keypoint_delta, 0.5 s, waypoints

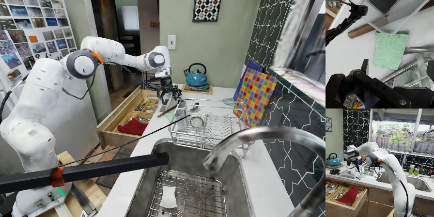R 45 458 888, 17 94 -28, 92 -4 40, 88. Camera 796, 0 49 87, 100 0 0

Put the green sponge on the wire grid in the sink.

R514588474502499497501499500
